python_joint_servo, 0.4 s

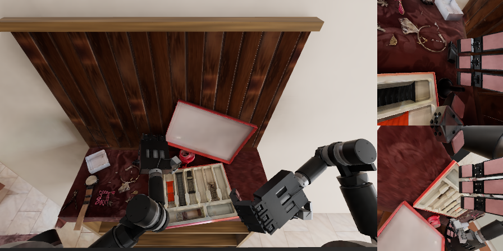R joints 126 -66 -106 -89 -56 -109 77, 327 -221 85, -54 17 -82, 20 98 7, 44, tips -24 92 161, -32 133 162, -35 158 140, -32 177 114. L joints 59 103 141 77 66 -65 127, 552 134 41, 60 -51 -61, -59 -80 8, 35, tips -20 -99 156, -32 -132 150, -38 -154 127, -38 -171 99. Torso joints 154. Base. Camera 111 0 741, 69 0 -73, 0 -100 0
right.servo_j([2.208, -1.153, -1.850, -1.556, -0.977, -1.910, 1.345])
right.gripper.move(0.044)
right.move_thumb(-0.024, 0.092, 0.161)
right.move_index(-0.032, 0.133, 0.162)
right.move_middle(-0.035, 0.158, 0.140)
right.move_ring(-0.032, 0.177, 0.114)
left.servo_j([1.031, 1.795, 2.454, 1.341, 1.154, -1.140, 2.219])
left.gripper.move(0.035)
left.move_thumb(-0.020, -0.099, 0.156)
left.move_index(-0.032, -0.132, 0.150)
left.move_middle(-0.038, -0.154, 0.127)
left.move_ring(-0.038, -0.171, 0.099)
torso.move(0.154)
base.move(0.000, 0.000, 0.000)

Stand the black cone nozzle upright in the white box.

right.move_index(-0.032, 0.133, 0.161)
right.move_middle(-0.034, 0.159, 0.141)
right.move_ring(-0.032, 0.178, 0.114)
left.servo_j([1.011, 1.788, 2.470, 1.339, 1.130, -1.159, 2.217])
left.gripper.move(0.028)
left.move_index(-0.033, -0.127, 0.145)
left.move_middle(-0.040, -0.148, 0.122)
left.move_ring(-0.039, -0.165, 0.095)
